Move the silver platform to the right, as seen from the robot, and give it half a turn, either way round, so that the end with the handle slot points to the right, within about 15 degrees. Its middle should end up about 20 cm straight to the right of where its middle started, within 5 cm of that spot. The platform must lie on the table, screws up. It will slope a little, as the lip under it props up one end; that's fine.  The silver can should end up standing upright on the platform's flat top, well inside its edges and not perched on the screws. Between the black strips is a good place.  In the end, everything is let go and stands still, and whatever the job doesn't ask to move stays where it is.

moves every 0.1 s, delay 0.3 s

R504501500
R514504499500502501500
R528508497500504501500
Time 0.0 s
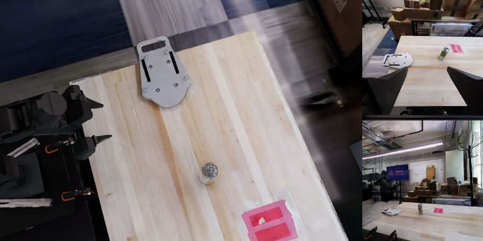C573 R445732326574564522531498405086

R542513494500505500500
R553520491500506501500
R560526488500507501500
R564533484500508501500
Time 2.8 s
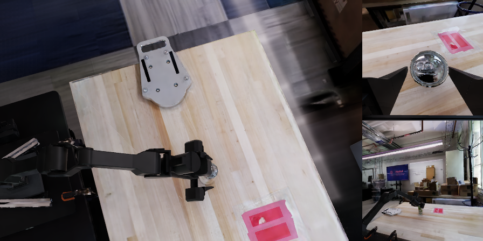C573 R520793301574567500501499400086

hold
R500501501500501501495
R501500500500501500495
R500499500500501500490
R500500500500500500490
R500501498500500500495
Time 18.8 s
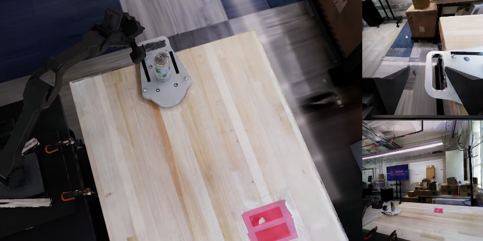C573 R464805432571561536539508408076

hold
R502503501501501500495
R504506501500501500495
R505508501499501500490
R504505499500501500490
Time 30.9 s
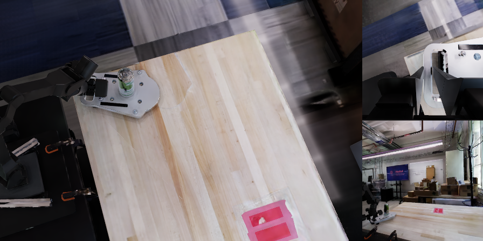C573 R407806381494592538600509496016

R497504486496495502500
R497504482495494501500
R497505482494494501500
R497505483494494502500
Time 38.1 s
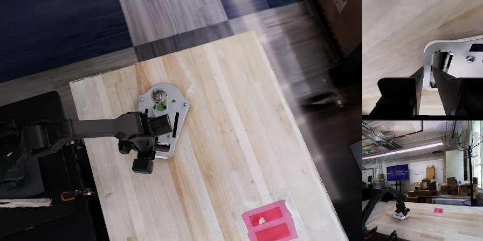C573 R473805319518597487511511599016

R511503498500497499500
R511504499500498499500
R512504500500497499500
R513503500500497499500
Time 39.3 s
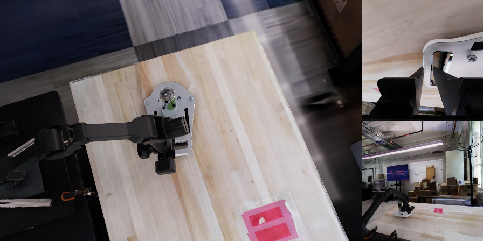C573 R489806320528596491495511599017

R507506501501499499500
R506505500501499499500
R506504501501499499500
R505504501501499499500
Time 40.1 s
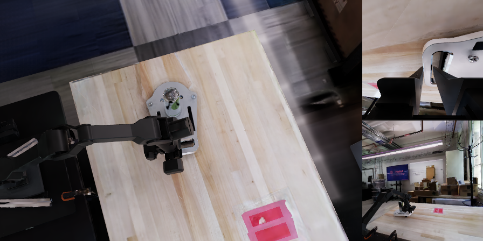C573 R495806321534594493489511599017

R503505500501499499500
R503506501
R502507500
R502506500500500500500
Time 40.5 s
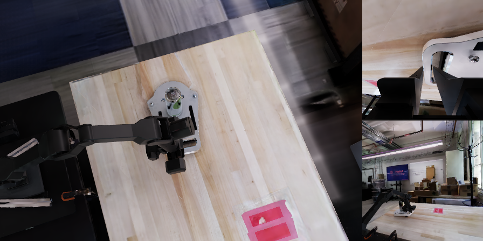C573 R497806322537593494488511599018

R503506500
R502509500500499500500
R501509500
R499508500
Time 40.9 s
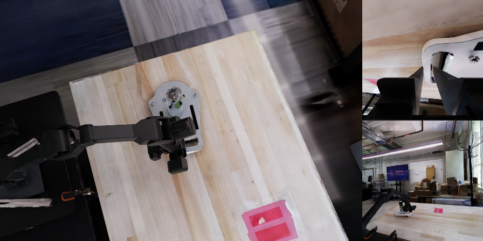C573 R499806322539592495486511598018

R498507499
R498508499
R497508499
R497508499
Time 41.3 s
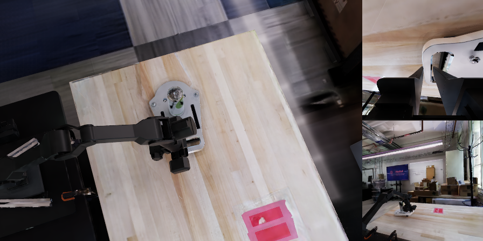C573 R500806322540591495485511598018

R497507499
R498505499
R498505499
R499505500
R498505500500500501516
R499504499501500501516
R498505499500500501511
R498502501
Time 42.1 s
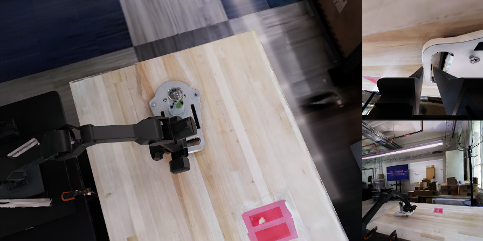C573 R500806323540591496486511598022

hold
hold
hold
R498483500500502500500
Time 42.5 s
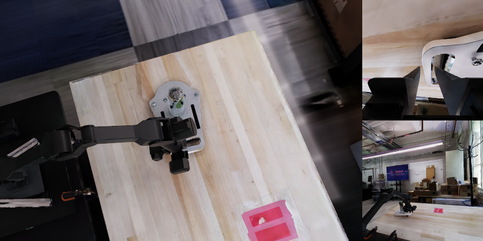C573 R500808322540592496487511599031

R496465499500503500500
R495458494500506499500
R494464491500507500500
R493470489500508501500
R493469489500508500500
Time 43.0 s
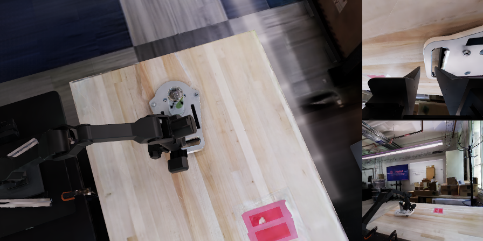C573 R499797322540592494490511599031

R496481493500505499500
R499493497
hold
hold
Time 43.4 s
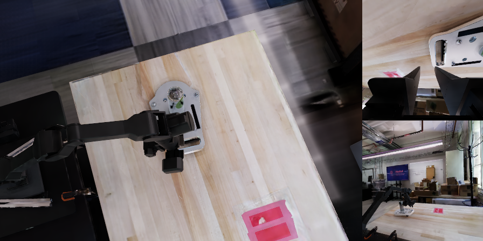C573 R497786318539592490501511599031

hold
hold
hold
hold
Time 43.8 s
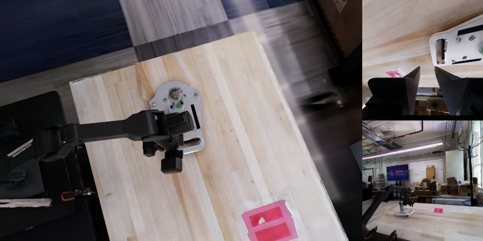C573 R497786318539591490501511599031

hold
hold
hold
hold
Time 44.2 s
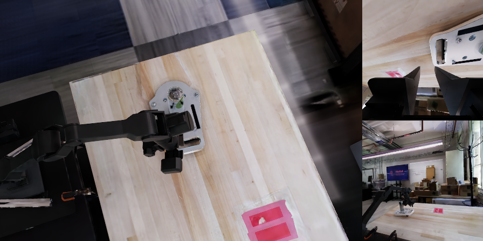C573 R497786318539591490501511599031

hold
hold
hold
hold
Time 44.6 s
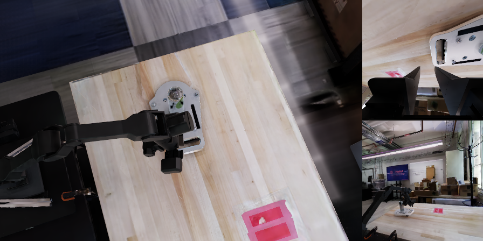C573 R497786318539592490501511599031

hold
hold
hold
hold
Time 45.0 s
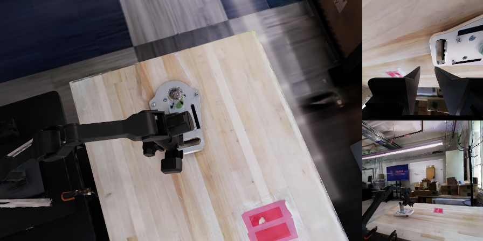C573 R497786318539592490501511599031

done
